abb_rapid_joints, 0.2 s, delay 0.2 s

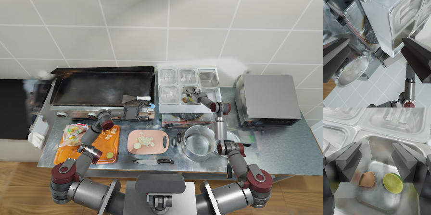R joints 156 -81 -79 -51 15 62 -19, 759 -211 335, 80 30 -53, 35 -94 0, 42. L joints 33 80 -63 -88 -47 74 -113, 549 96 348, 42 -71 -56, 64 -20 74, 69. Camera -109 -4 1399, 55 1 -83, 3 -100 1
T_ROB_R: MoveAbsJ [156.4,-81.0,-78.5,-51.5,14.9,62.1,-18.6], vmax, fine, tool0;
T_ROB_R: g_MoveTo 42.5;
T_ROB_L: MoveAbsJ [33.0,79.9,-63.1,-88.3,-46.7,74.0,-113.4], vmax, fine, tool0;
T_ROB_L: g_MoveTo 69.4;

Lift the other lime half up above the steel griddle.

T_ROB_R: g_MoveTo 43.2;
T_ROB_L: MoveAbsJ [43.5,69.6,-55.8,-94.6,-47.7,84.4,-109.7], vmax, fine, tool0;
T_ROB_L: g_MoveTo 70.1;
